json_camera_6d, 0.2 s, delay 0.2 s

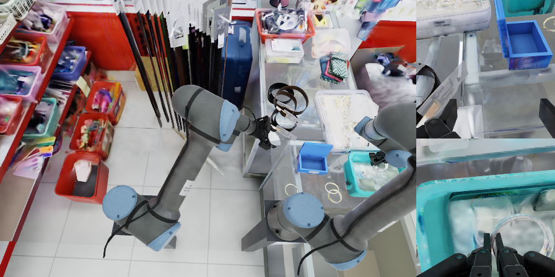R 797 119 1193, 0 47 88, 99 9 -4, 6. L 346 4 1281, 81 33 48, -13 90 -41, 87. Camera 1241, 0 -47 -88
{"right": {"position": [0.797, 0.119, 1.193], "rotation": [0.101, -0.877, 0.471, 0.995, 0.091, -0.044], "gripper": 0.006}, "left": {"position": [0.346, 0.004, 1.281], "rotation": [0.572, -0.272, -0.774, -0.127, 0.903, -0.411], "gripper": 0.087}}

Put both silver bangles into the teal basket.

{"right": {"position": [0.797, 0.127, 1.210], "rotation": [0.099, -0.876, 0.471, 0.995, 0.089, -0.044], "gripper": 0.000}, "left": {"position": [0.346, 0.004, 1.281], "rotation": [0.572, -0.272, -0.774, -0.127, 0.903, -0.411], "gripper": 0.087}}
